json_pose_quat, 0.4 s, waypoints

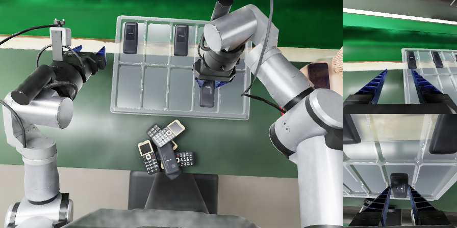R 361 -108 32, -24 7 -97, -2 -100 -7, 47. L 437 247 131, 73 -13 -67, -5 -99 15, 70. Camera 218 5 854, 5 0 -100, 5 -100 0
{"right": {"position": [0.361, -0.108, 0.032], "rotation": [0.036, -0.992, 0.005, 0.121], "gripper": 0.047}, "left": {"position": [0.437, 0.247, 0.131], "rotation": [0.077, 0.915, 0.008, 0.397], "gripper": 0.070}}

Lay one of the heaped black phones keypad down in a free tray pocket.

{"right": {"position": [0.359, -0.109, 0.024], "rotation": [0.035, -0.992, 0.007, 0.123], "gripper": 0.033}, "left": {"position": [0.422, 0.269, 0.142], "rotation": [0.128, 0.945, 0.087, 0.288]}}
